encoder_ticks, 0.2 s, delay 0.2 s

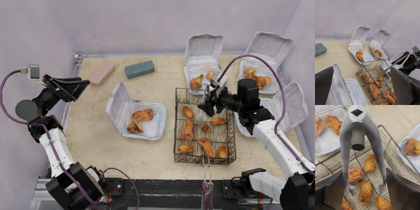R joints 14 65 46 -8 -37 -16, 303 -132 221, 54 75 -38, 81 -59 -1, 61. L joints 39 61 43 46 74 -63, 292 317 377, 80 -59 13, -54 -62 57, 87. Camera -157 3 986, 50 6 -87, 3 -100 -5
2206,2782,2568,1961,1629,1866,61,2491,2739,2541,2569,2889,1336,87

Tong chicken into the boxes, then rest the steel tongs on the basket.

2211,2801,2521,2017,1625,1863,58,2491,2739,2541,2569,2889,1336,88
